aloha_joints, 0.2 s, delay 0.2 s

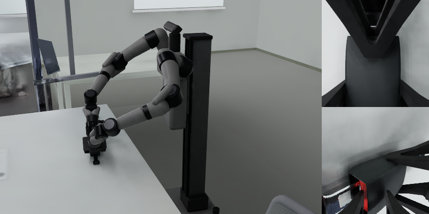R joints -62 0 -83 -58 -35 -30 -17, 484 195 38, 4 67 -75, 3 75 67, 21. L joints -30 63 -37 -88 17 -10 -71, 486 242 22, -4 -65 -76, -100 5 1, 48. Torso joints 520. Base. Camera 609 1874 825, -24 -91 -34, -97 26 0
[-0.517, 1.091, -0.653, -1.528, 0.289, -0.177, -1.235, 0.53, -1.090, 0.001, -1.445, -1.005, -0.614, -0.518, -0.303, 0.24, 0.520, 0.000, 0.000, 0.000]

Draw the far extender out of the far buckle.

[-0.516, 1.089, -0.654, -1.529, 0.289, -0.179, -1.235, 0.05, -1.148, 0.135, -1.459, -1.167, -0.451, -0.479, -0.345, 0.23, 0.520, 0.000, 0.000, -0.001]
